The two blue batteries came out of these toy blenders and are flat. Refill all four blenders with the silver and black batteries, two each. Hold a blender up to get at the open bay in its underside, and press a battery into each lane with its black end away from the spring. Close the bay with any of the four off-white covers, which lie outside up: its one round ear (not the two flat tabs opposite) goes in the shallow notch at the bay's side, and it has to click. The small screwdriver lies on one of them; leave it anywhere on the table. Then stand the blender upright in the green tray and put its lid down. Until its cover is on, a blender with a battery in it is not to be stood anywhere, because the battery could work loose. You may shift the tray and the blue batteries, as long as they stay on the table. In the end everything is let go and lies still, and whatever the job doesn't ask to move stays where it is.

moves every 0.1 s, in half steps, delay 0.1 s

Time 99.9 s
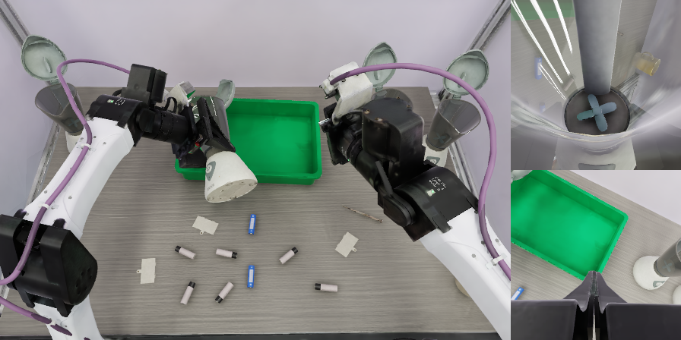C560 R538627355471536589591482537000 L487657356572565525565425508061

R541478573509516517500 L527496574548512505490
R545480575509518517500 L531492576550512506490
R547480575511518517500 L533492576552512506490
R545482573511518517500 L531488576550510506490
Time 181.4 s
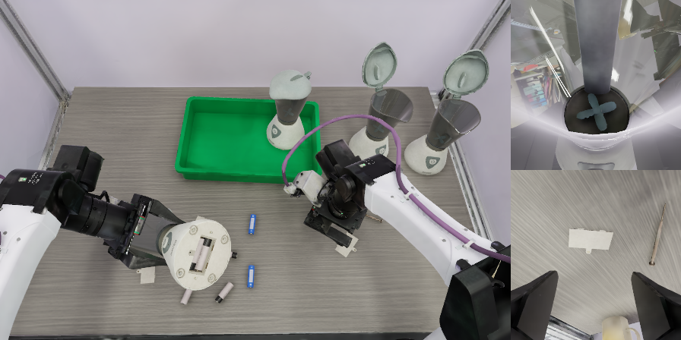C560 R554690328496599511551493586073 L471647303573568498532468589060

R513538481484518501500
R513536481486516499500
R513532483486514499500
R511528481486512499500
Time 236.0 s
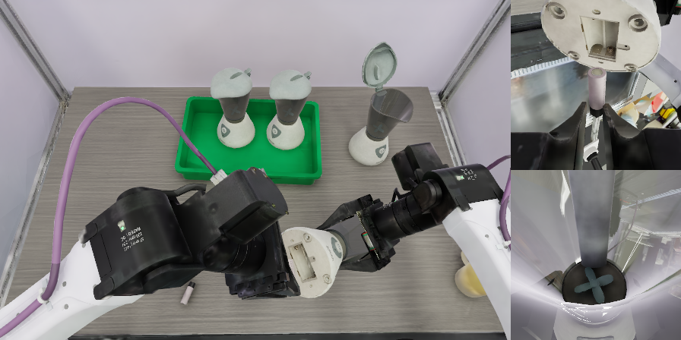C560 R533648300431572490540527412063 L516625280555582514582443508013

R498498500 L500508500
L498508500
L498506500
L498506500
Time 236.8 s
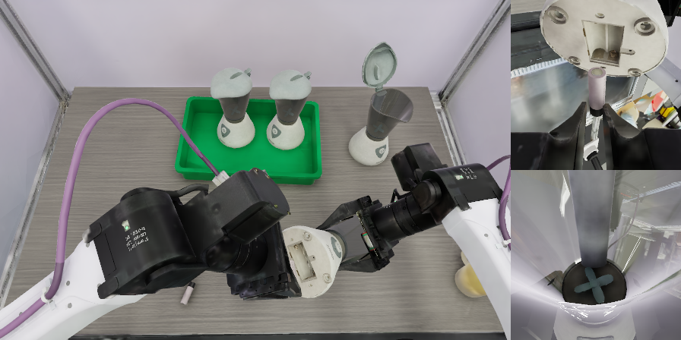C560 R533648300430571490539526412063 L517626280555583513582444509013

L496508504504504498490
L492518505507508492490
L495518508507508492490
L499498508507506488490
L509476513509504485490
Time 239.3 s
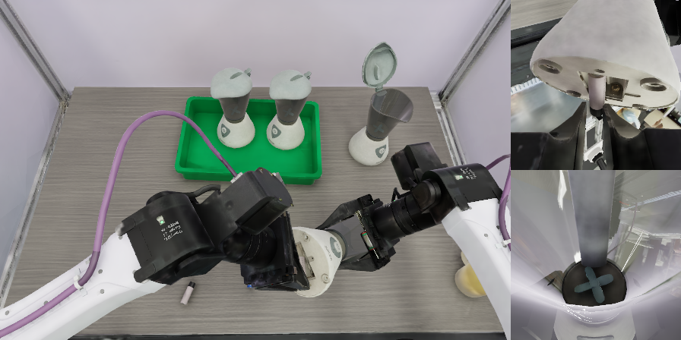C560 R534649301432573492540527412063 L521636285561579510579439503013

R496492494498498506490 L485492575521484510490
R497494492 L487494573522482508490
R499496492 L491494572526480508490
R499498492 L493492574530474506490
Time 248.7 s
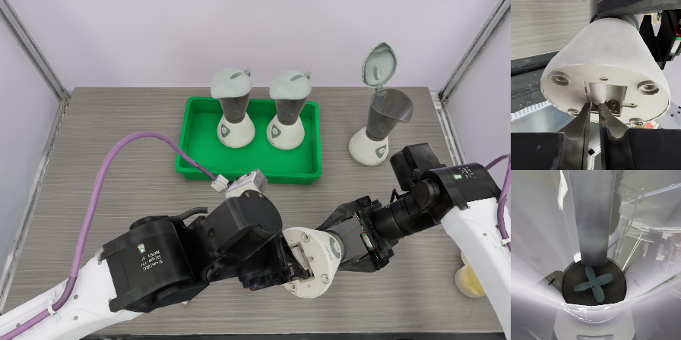C560 R532648300429570489539526412062 L519634288560573532576435507006

R506504502 L422504462499506518522
R508508503504500494490 L422534474498510526522
R508508505504500494490 L435548483498512528516
R508508505504500494490 L437574490496514534500
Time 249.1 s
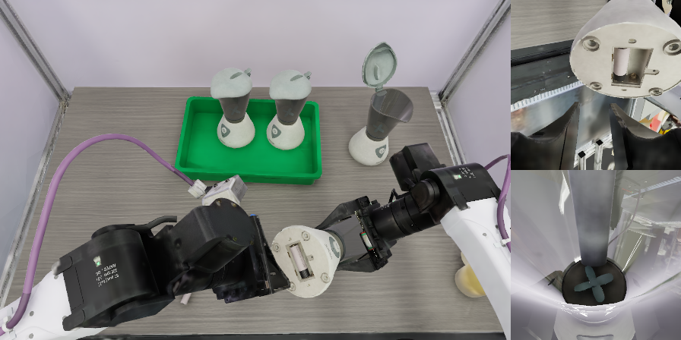C560 R532647300428569489539526412062 L510633284557576531579439504028

R508508503504500494490 L436586497493516536500
R508508503504500494490 L444576498494516532500
R506508500502500494490 L442574500492518530500
R506506500502500494490 L442574502492522530500
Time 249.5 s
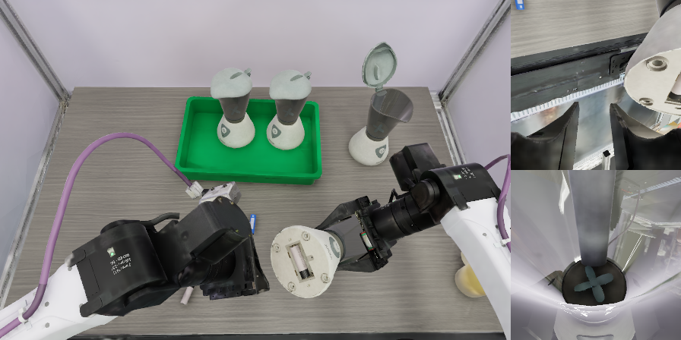C560 R532648300429570489539526412062 L503644286547584527587451500028

R504504500 L448570500490518527500
L446576502490520529500
L446578504488522529500
L450576504486520529500
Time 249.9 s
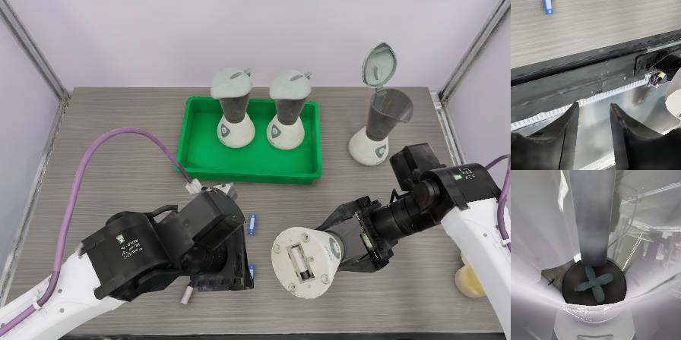C560 R533648300431571489540526412062 L497652289540589522592460495028

L447582508484520529500
L445582506484524529500
L448574500484522527500
L448576502484522527500
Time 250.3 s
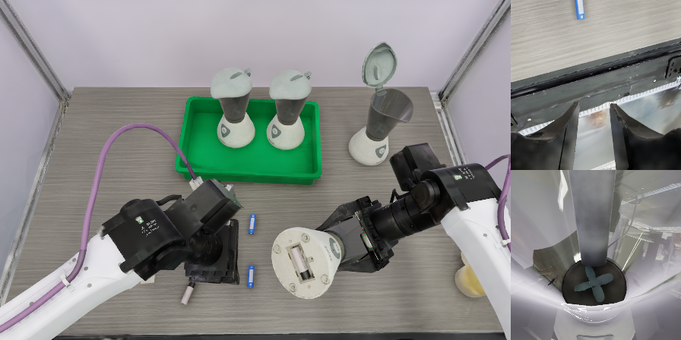C560 R533648300431571489540526412062 L490663293530594515595472490028

L446576502484524527500
L448570500484520525500
L444574504484520527500
L444574504484522527500
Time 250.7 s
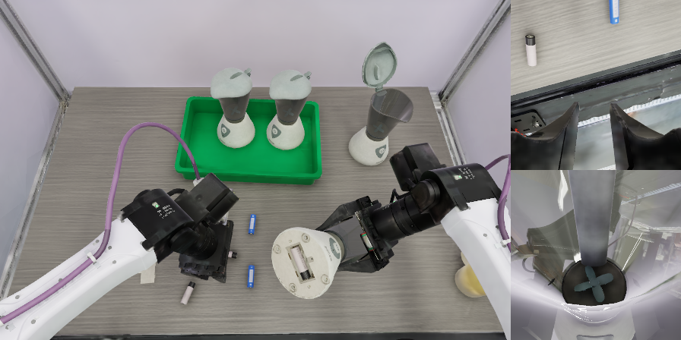C560 R533648300431571489540526412062 L484673296520598508597481483028

L448566502486520523500
L444570504486522527500
L444566504488522525500
L443562506490520525500
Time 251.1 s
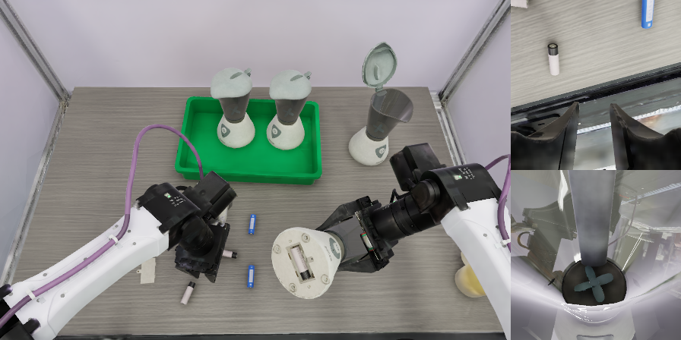C560 R533648300431571489540526412062 L478682299512599502596489475028

L446560500490516523500
L454552497490514521500
L463544491491512517500
L467538490493510516500
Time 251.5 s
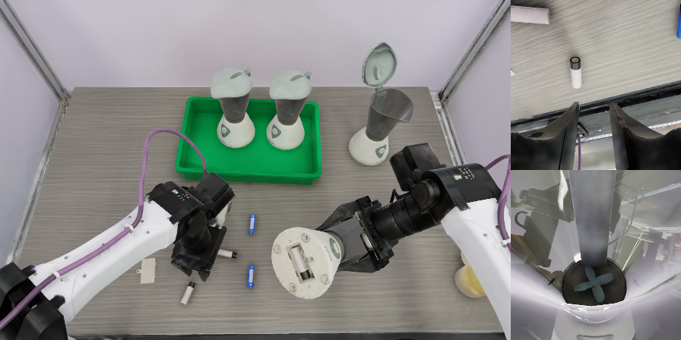C560 R533648300431571489540526412062 L474689301505600499595495469028

L469532488493506514500
L471528488493504514500
L471526488491504513500
L471528486491504513500
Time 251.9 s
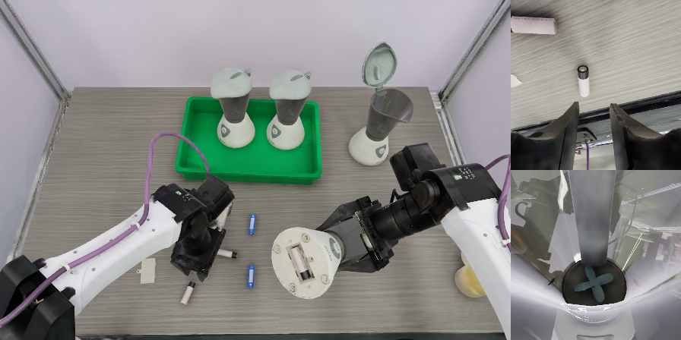C560 R533648300431571489540526412062 L472693302503600499594497466028

L469528484491504513500
L471522482491502513500
L475516482491502511500
L477512482491500511500
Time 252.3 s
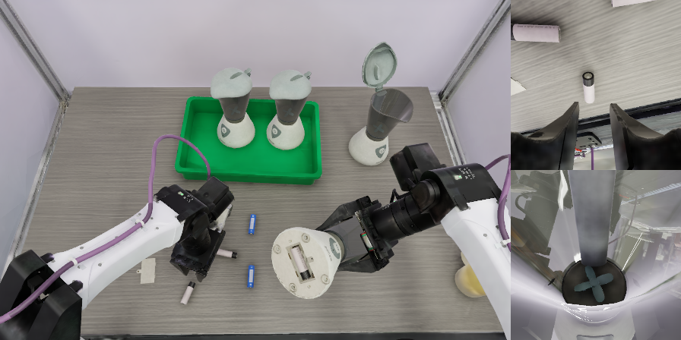C560 R533648300431571489540526412062 L471695302501600498593498464028

L477508480491500509500
L477508480491500509500
L477508480491500509500
L481506481491500509500
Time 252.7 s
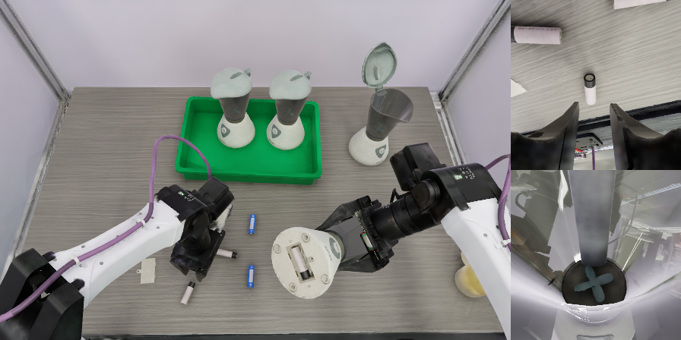C560 R533648300431571490540526412062 L470696302500600498593499464028

L485504485493500508500
L489502487496500506500
L493500489
L496498494
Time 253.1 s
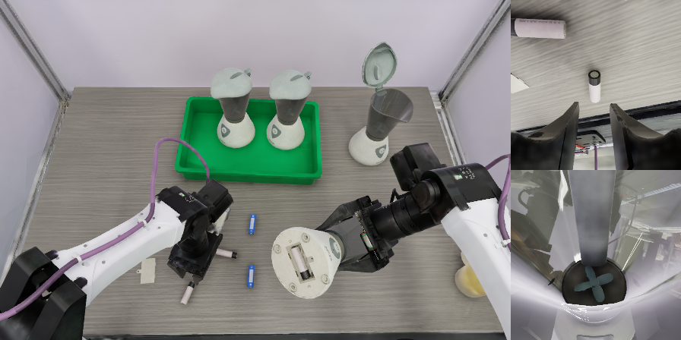C560 R533648300431571490540526412062 L469697300497600495593501464028

hold
hold
L504498502
L504498502
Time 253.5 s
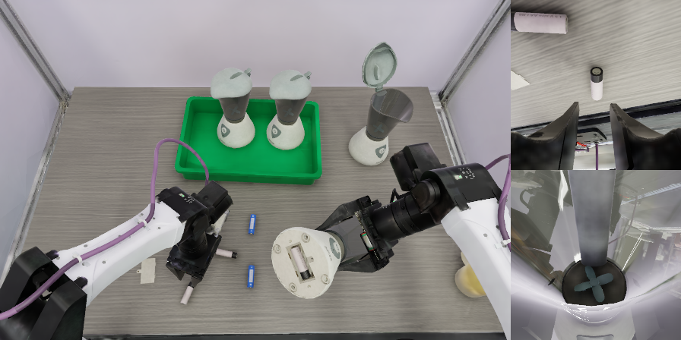C560 R533648300431571490540526412062 L468697300497600495593501464028

L504498502
L504498502
L502498502
L502498502
L502498504
L502498502
L502498502
L502498502
L502498502
L502498502
L502498502
L502514502
L500526502
L498536500500498498500
L496534498
L498532498
L500530500
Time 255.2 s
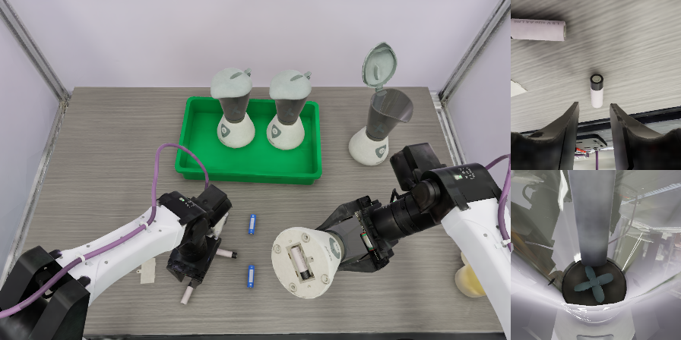C560 R533648300431571490540526412062 L468700299497600495593501464028

L500532500
L498534498
L498530498
L498532496
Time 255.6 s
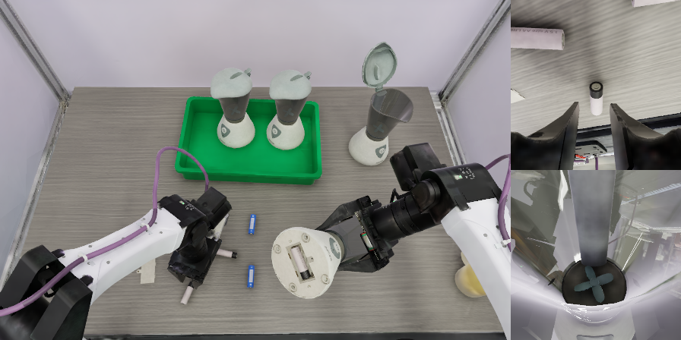C560 R533648300431571490540526412062 L468703300498600497593501464028

L498532496
L496528496
L496524494496498504500
L496518496
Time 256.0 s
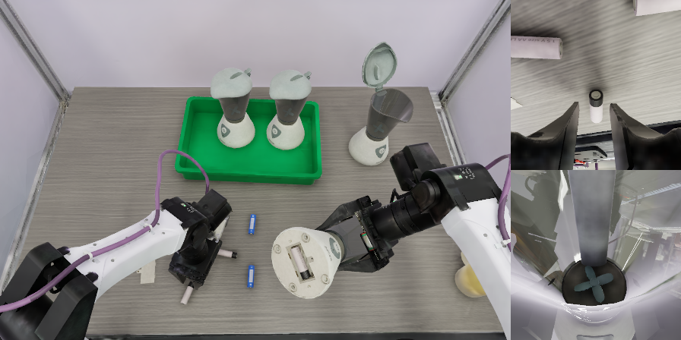C560 R533648300431571490540526412062 L468704300498600497593501464028

L496516496
L494516494494498504500
L494516494494498504500
L496514494
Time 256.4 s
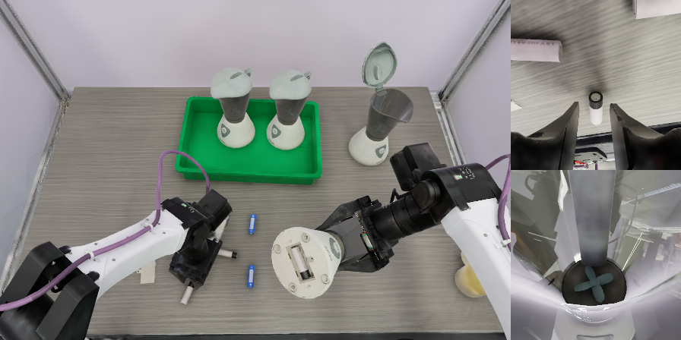C560 R533648300431571490540526412062 L468705300497600496593501464028

L496508496
hold
hold
hold
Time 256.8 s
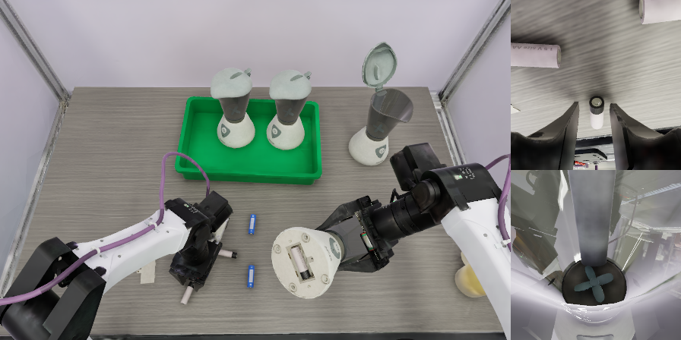C560 R533648300431571490540526412062 L468707300497600495594501465028

hold
hold
L500500500500500500472
L500500500500500500472
L500500500500500500482
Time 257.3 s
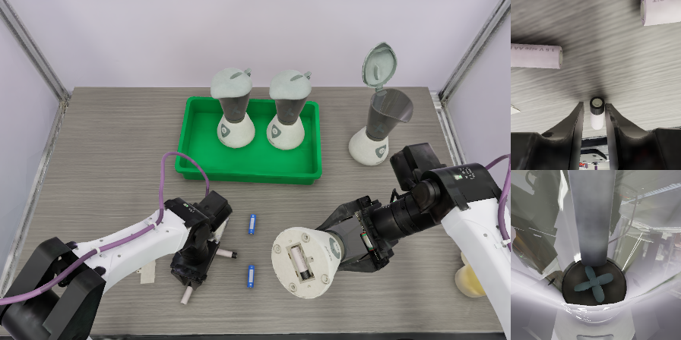C560 R533648300431571490540526412062 L468707300497600495594501465013

L500500500500500500488
L500500500500500500487
L500500500500500500487
L500492500
L500484500
L500464500
L500444500
L512428503506498494490
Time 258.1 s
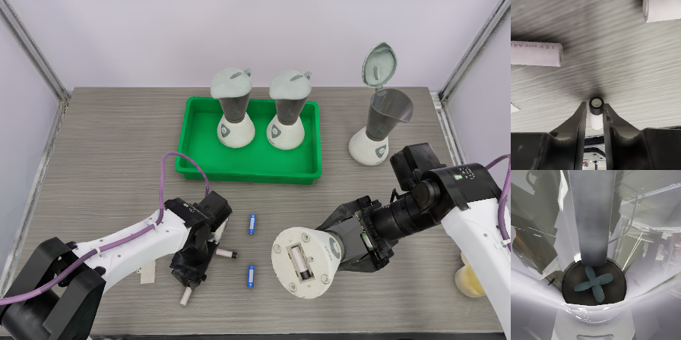C560 R533648300431571490540526412062 L467706298495600493594502465013

L524418508513494489490
L542406505520488479490
L556400502524484474490
L568396497526482468490
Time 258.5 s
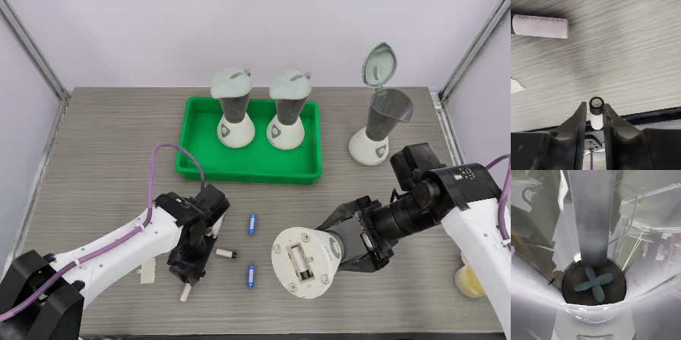C560 R533648300431571490540526412062 L470696300501600500595499470013

L577394491529480464490
L575394489529478462490
L575394489529476460490
L571392489529476458490
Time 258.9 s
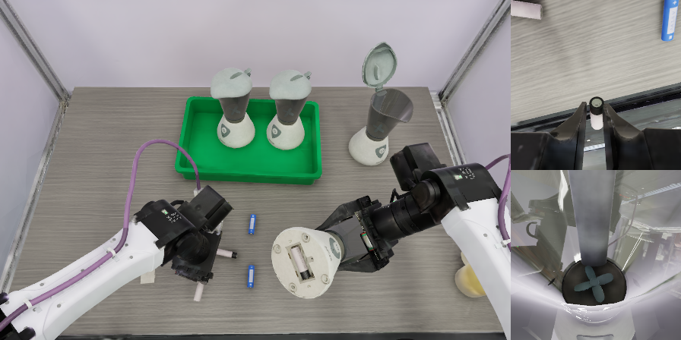C560 R533648300431571490540526412062 L478684297515598514597489478013

L571390493533476458490
L570388497535476456490
L570386501537476457490
L566386505537474455490
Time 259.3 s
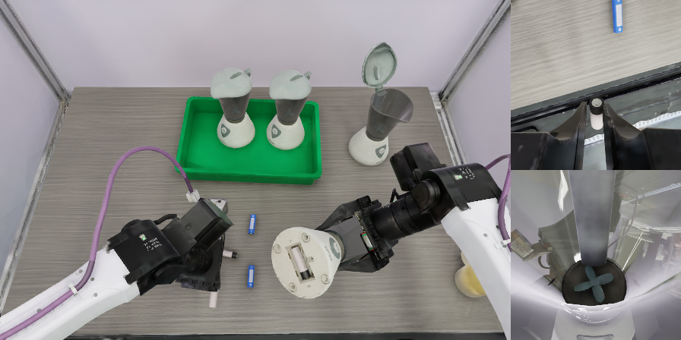C560 R533648300431571490540526412062 L486672293528592527596475484013

L564386505539472453490
L560384504540472451490
L560382506540472449490
L556380508538472449490
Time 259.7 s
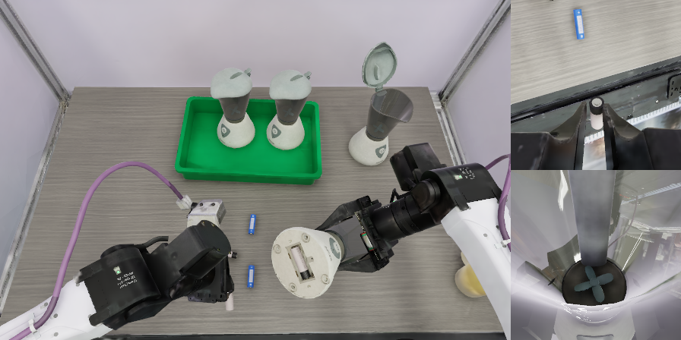C560 R533648300431571490540526412062 L493661289540581542591461489013

L553380512536472446490
L551376514536474446490
L547370515536474442490
L543362515534474442490
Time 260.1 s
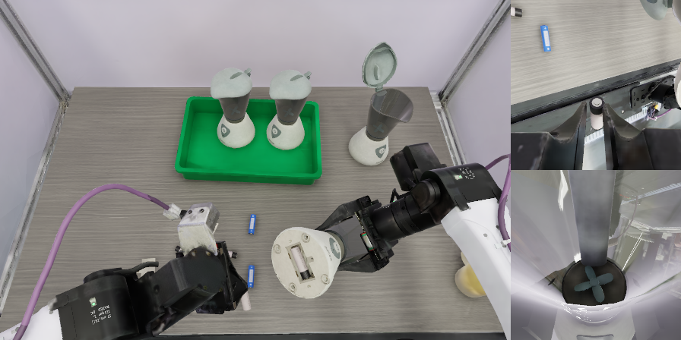C560 R533648300431571490540526412062 L499650288549567556584447490013

L539356517534474440490
L535354518532474440490
L533348522533474436490
L530368526526478444490
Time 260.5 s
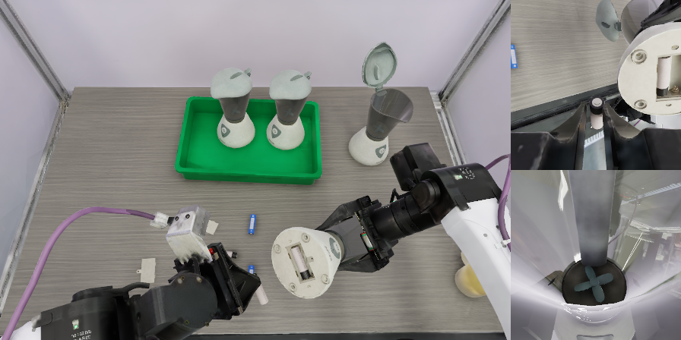C560 R533648300431571490540526412062 L504638288555550567573433489013

L528388528521480451490
L524414526517486463490
L525430522514488469490
L527442518512492473490
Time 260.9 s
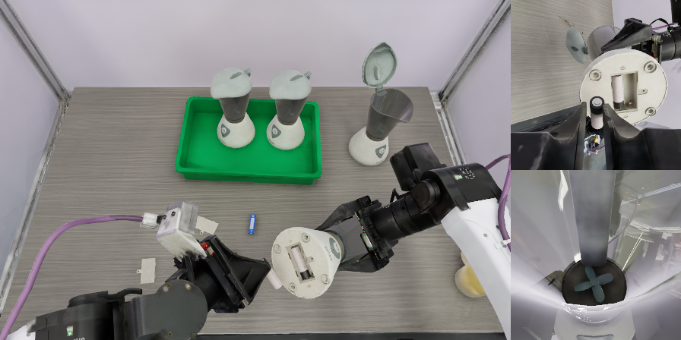C560 R533648300431571490540526412062 L506630291556537574564424489013

L527450516510492475490
L525456516510494477490
L519462511509494481490
L513466509507496484490
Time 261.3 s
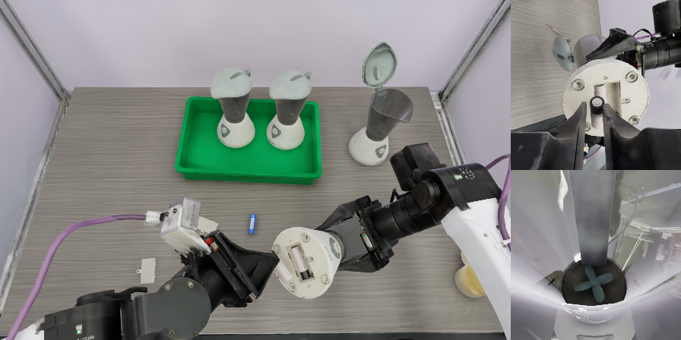C560 R533648300431571490540526412062 L509627293557532576559420489013

L510468507507496486490
L506470504507496488490
L506470504507498488490
L506472504507498488490
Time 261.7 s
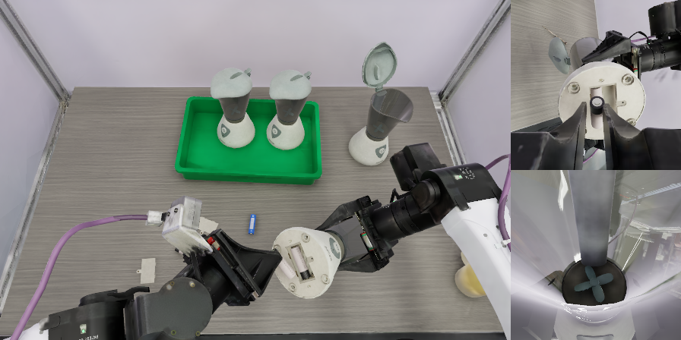C560 R533648300431571490540526412062 L510627293557530576558419489013

L506474502505498490490
L502482502504498494490
L500490500
L500494498
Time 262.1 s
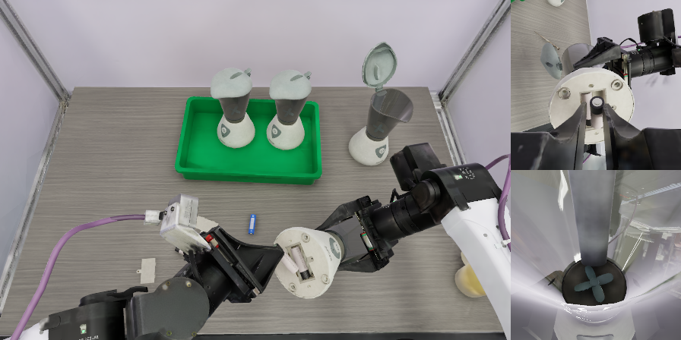C560 R533648300431571490540526412062 L510624294557526578555417488013

L500496496
hold
hold
hold
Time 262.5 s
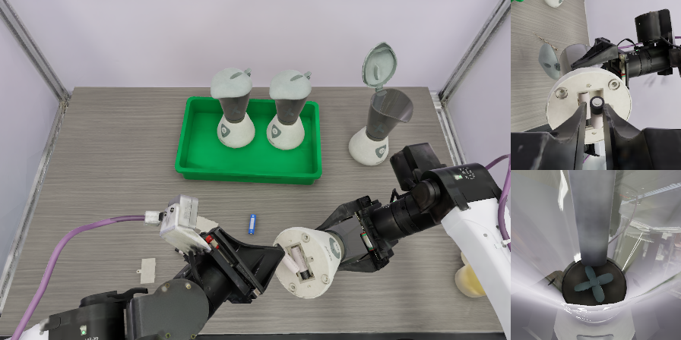C560 R533648300431571490540526412062 L511624294557526578555417487013

hold
L502502502498502500490
L506506502
L510508505
L514512505
L518516507
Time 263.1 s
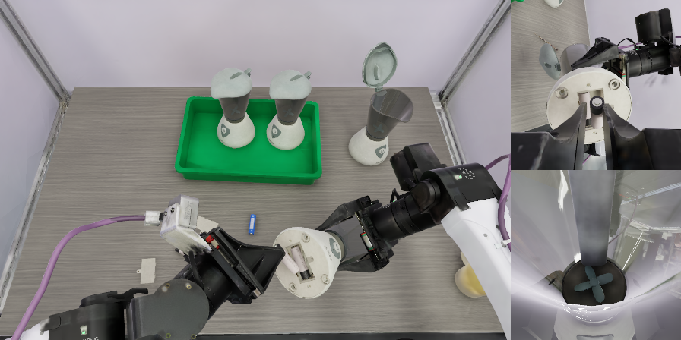C560 R533648300431571490540526412062 L511624294557526578555417487013

L521518510
L521516512
L521516512
L522504508498504500490
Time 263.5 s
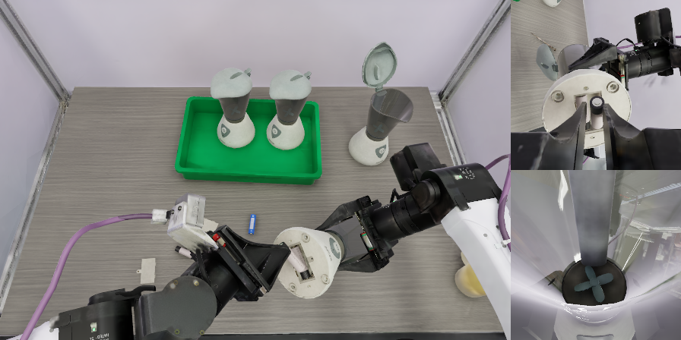C560 R533648300431571490540526412062 L513625295557526578555417487013

L520490503498506496490
L518480503498504494490
L518468505501504490490
L518468507501504490490
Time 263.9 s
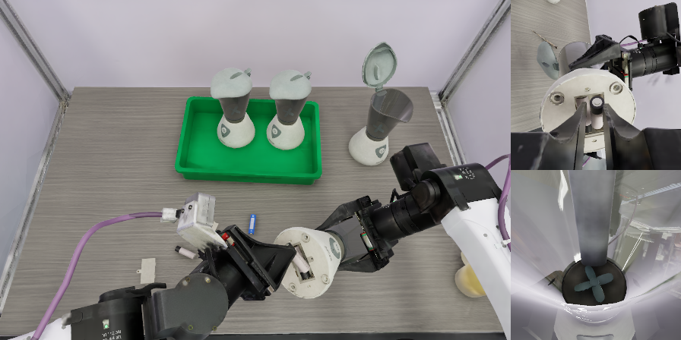C560 R533648300430571490540526412062 L515625295558527577556418487013

L518476507501504488490
L518482507499504488490
L516488505501502488490
L516494499501502488490
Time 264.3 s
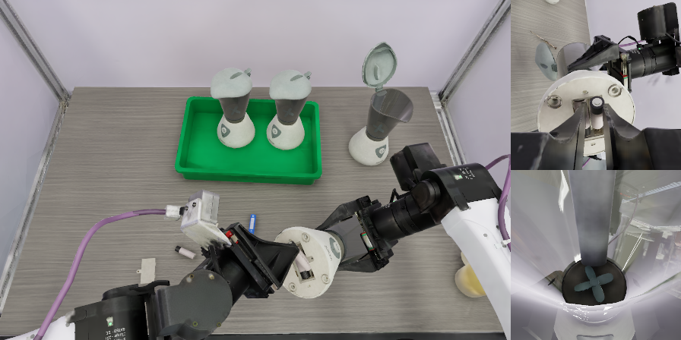C560 R533648300430571489540526412062 L516626296558527577556418486013

L518500495499502488490
R502504500 L523512482497506490490
L524522470493508491490
R502504500 L529532456488514493490
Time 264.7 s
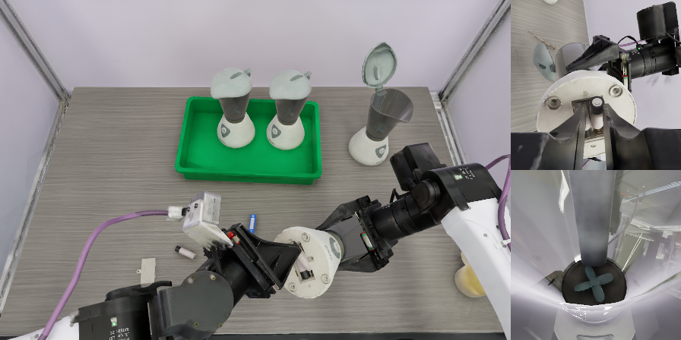C560 R533648300430571489540526412062 L518627295559526576555418485013

L527538454486516495490
L527536458484516497490
L527540456482522499490
R498498502 L527546454478528500490
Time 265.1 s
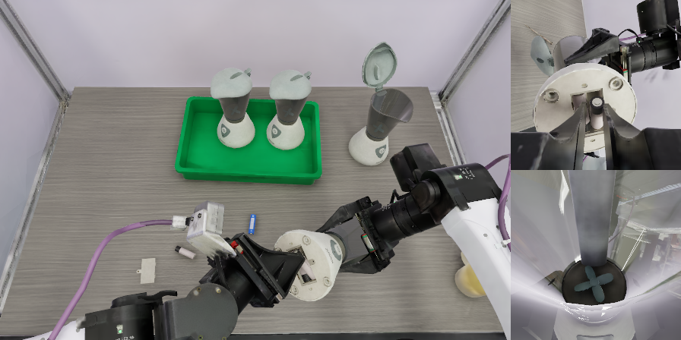C560 R533648299431572489542526413062 L518628293559526576554417487013

R498498504 L527552456474534502490
R498498504 L527556458468540504490
R496498504 L527560462468542504490
R496496504 L527562462470542506490
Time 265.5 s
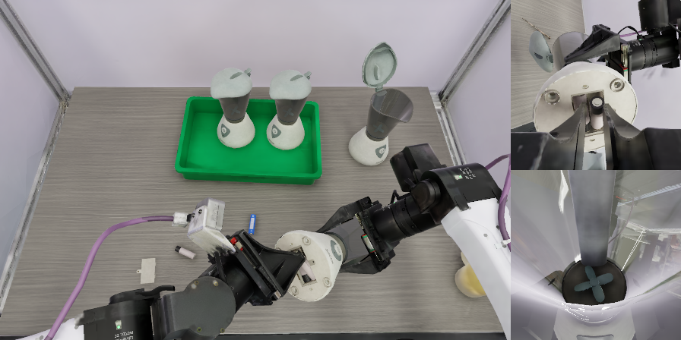C560 R533649299432572489542526413062 L519629294563528572551415488013

R496496502 L525562460474538506490
R496496502 L525564460473536508490
R496496500 L525564464475534508490
R496494500 L522564465475534508490
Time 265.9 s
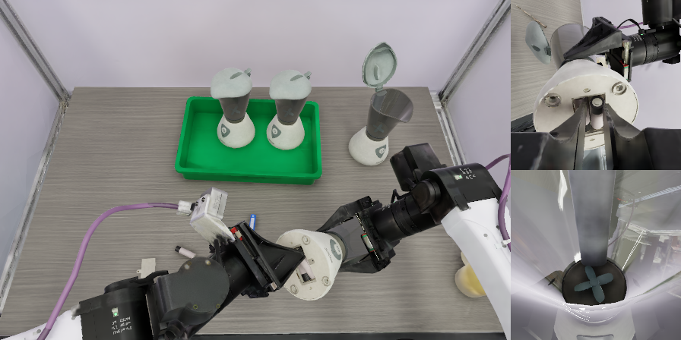C560 R533649300432573490541526413062 L519630295568530567549414489013

R496494500 L523564464477530510490
R496494498 L523564462479526511490
R496496498 L521562459481524511490
R496494498 L521562461481524511490
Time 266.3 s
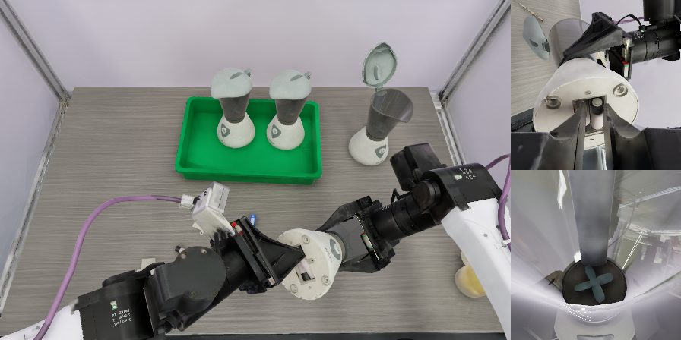C560 R533649300432573490541526412062 L519630295570531564548413489013

R496496498 L521562461481524511490
R496496498 L521560461481522511490
R496496498 L521560461483522511490
R496496498 L521560461483522511490
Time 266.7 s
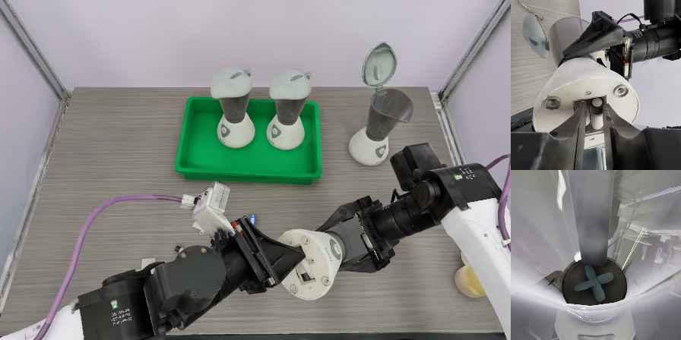C560 R533649300432573490540526412062 L519630295571531563548413489013

R496496498 L518566465483522513490
R498496498 L518572471483520513490
R498496500 L513558485485518511490
R498496498 L510544499489514511490
R496494498 L506530504491510511490
R498496496 L503514510493508512490
